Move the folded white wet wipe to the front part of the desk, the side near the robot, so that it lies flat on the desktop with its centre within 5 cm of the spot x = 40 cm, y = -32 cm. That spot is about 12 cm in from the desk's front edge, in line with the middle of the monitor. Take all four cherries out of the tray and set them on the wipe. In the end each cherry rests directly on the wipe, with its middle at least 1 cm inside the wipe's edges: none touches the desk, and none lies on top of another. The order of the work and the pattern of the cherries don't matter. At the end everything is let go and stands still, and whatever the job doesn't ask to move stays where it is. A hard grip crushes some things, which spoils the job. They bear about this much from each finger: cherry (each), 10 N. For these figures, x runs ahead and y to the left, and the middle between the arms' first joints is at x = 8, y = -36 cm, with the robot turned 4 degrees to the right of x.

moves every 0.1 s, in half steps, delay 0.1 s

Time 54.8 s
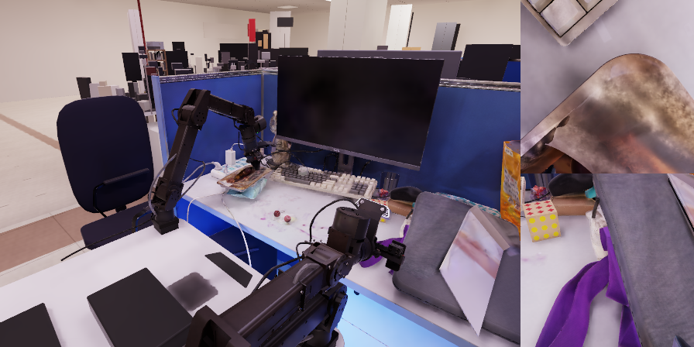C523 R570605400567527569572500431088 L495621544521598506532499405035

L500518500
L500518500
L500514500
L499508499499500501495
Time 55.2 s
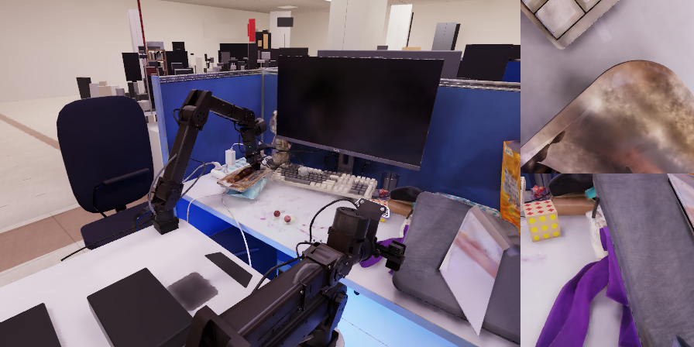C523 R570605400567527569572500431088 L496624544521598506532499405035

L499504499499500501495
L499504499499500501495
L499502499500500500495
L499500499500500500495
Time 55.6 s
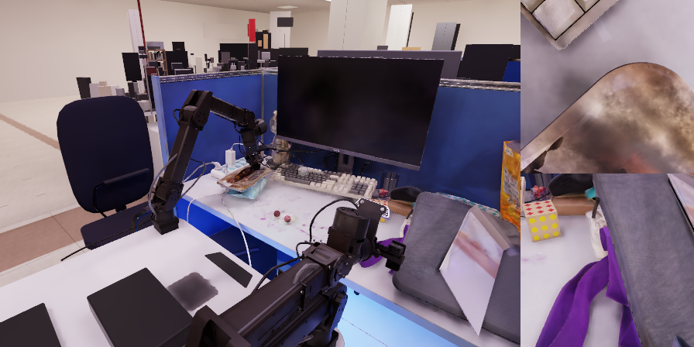C523 R570605400567527569572500431088 L496625544521598506532499405029

L499500499500500500495
L499500499500500500495
L499500499500500500495
L500500500500500500495
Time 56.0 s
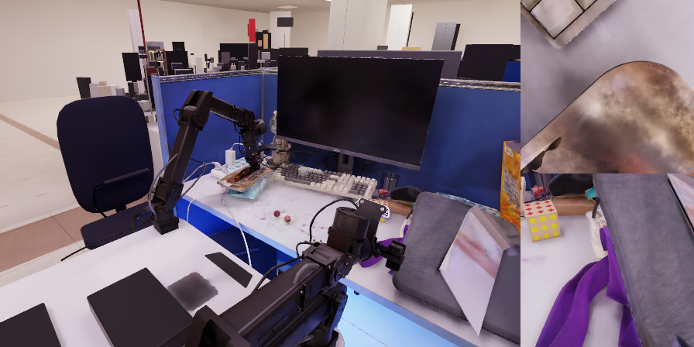C523 R570605400567527569572500431088 L496625544520598506532499405022

L500498500500500500495
L500498500500500500495
L500498500500500500495
L500498500500500500495
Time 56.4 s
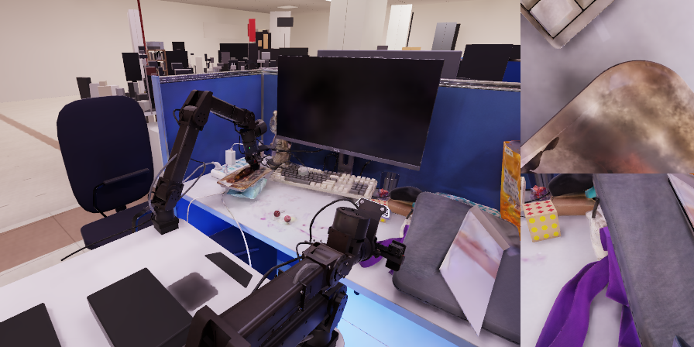C523 R570605400567527569572500431088 L496625544520598506532499405017

L500500500500500500495
L500500500500500500508
hold
hold
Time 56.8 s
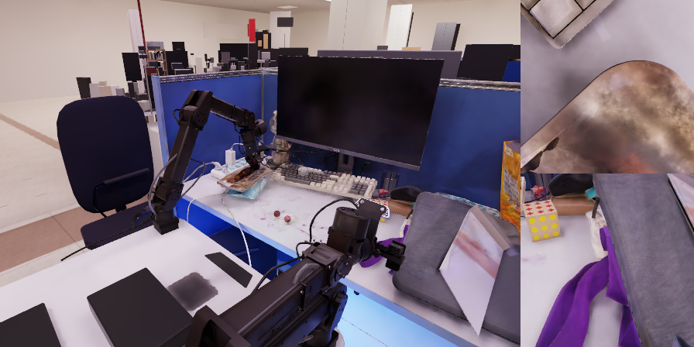C523 R570605400567527569572500431088 L496625544520598506532499405017

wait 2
L496480499
L494462497
L499438479499496501500
L504428462499490501500
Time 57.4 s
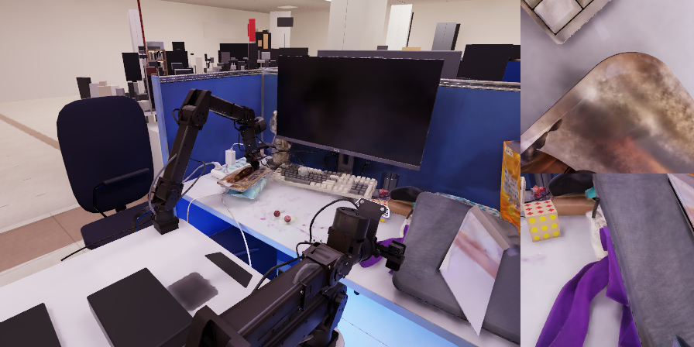C523 R570605400567527569572500431088 L495621543520598506532499405017

L515452439496484504500
L524478431496480504500
L517498452496486504500
L515500453496484504500
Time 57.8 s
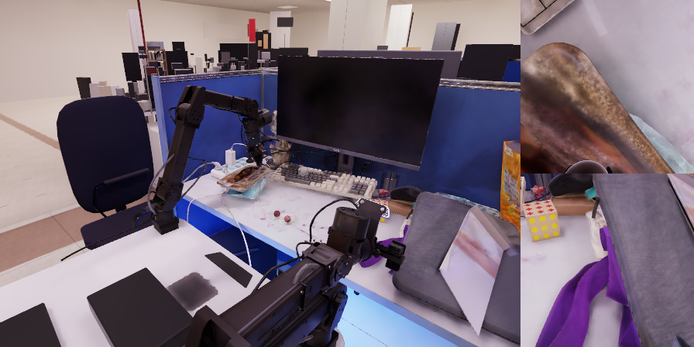C523 R570605400567527569572500431088 L499612533518598506539499408017

L520500446497480506500
L517498458499486504500
L518500453497484503500
L518500448499480504500
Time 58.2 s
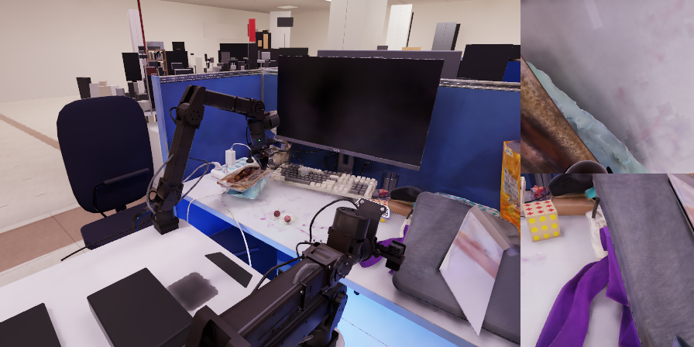C523 R570605400567527569572500431088 L502612524514599506547498412017

L527500431497478506500
L530500428496478504500
L524504433496476507500
L525506435496476507500
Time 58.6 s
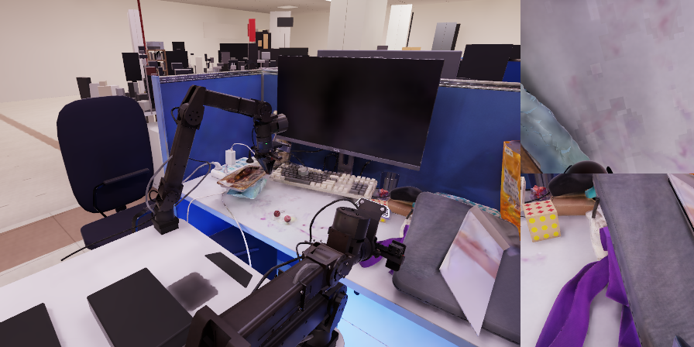C523 R570605400567527569572500431088 L507612511511599506558498418017

L527510433497476506500
L527516433497476506500
L515512459499484504500
L517516460497482506500
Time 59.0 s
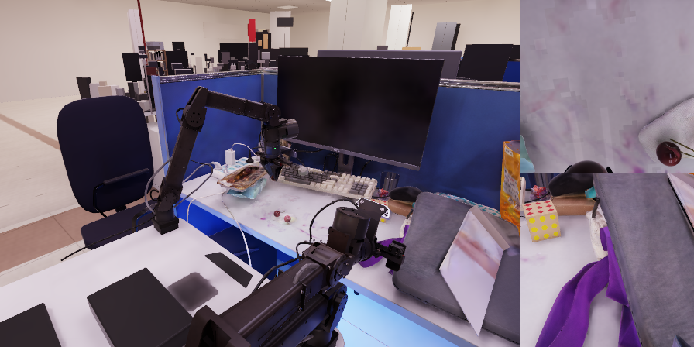C523 R570605400567527569572500431088 L512613498507600505567499426017

L521520450497480506500
L517522455497484506500
L517528455497484506500
L521538453497480506500
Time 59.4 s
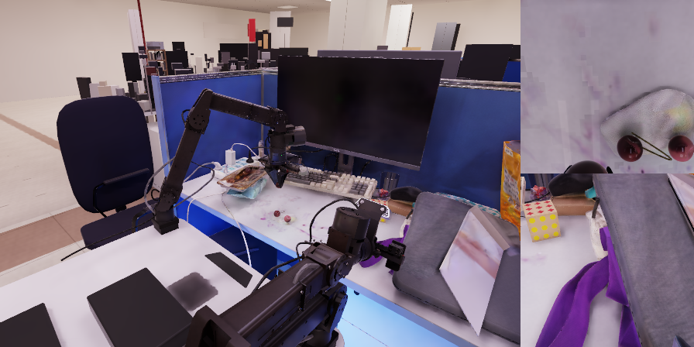C523 R570605400567527569572500431088 L516616490504600504574499433017

L521542453497480506500
L518550462500486503500
L513552479501492501500
L510552484501494501500
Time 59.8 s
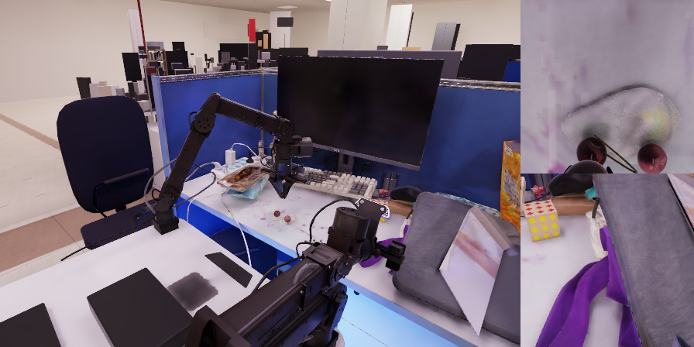C523 R570605400567527569572500431088 L519623482501600502580500440017

L508544489
L504528493
L501526499
L500526500
